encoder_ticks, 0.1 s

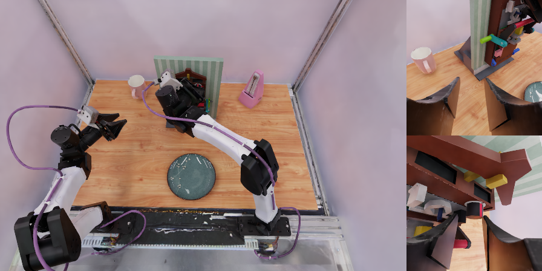R joints 50 113 103 -16 60 -25, 436 -32 292, 95 -23 -22, 1 -67 74, 37. L joints 15 60 28 37 52 -3, 332 253 255, 80 -60 4, -60 -80 -1, 38. Camera -120 -49 917, 50 -1 -86, 1 -100 2
2614,3338,3222,1863,2733,1759,37,2217,2730,2366,2466,2640,2014,38

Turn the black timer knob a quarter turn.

2612,3338,3232,1874,2731,1759,38,2217,2730,2366,2466,2640,2014,38
